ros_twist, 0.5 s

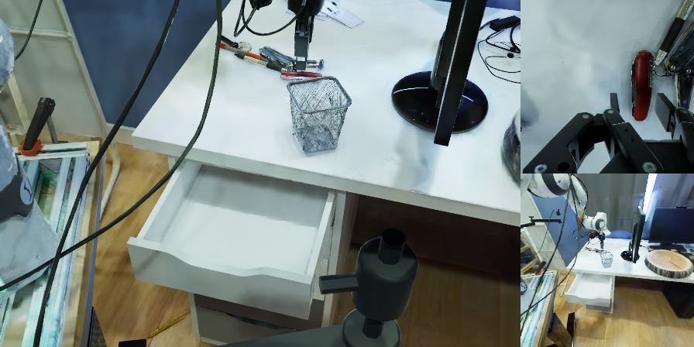R 492 501 59, -2 -2 -100, 27 96 -3, 43. Camera 280 -536 708, 9 73 -68, 99 -12 0

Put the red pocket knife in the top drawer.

twist: {linear: {x: 0.001, y: 0.001, z: -0.037}, angular: {x: 0.00, y: 0.00, z: 0.00}}
gripper: {position: 0.043}
